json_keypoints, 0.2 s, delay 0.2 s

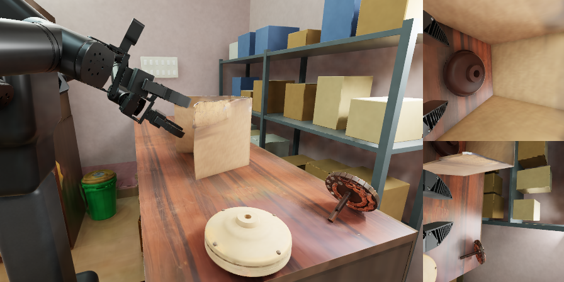R 450 -240 291, 90 5 -43, 6 -100 2, 34. L 513 77 127, 81 -11 -58, -13 -99 1, 77. Camera 313 -832 352, 33 91 -27, 94 -34 -1
{"right": {"points": [341.8, -245.2, 342.0, 448.5, -212.6, 290.4, 451.8, -266.5, 291.3]}, "left": {"points": [415.7, 89.3, 196.4, 506.9, 28.3, 127.7, 519.1, 124.8, 127.1]}}

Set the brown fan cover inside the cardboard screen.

{"right": {"points": [341.9, -245.5, 342.0, 448.7, -212.1, 290.4, 452.0, -267.4, 291.2]}, "left": {"points": [404.5, 91.1, 202.8, 496.0, 29.9, 134.5, 508.3, 126.7, 133.8]}}
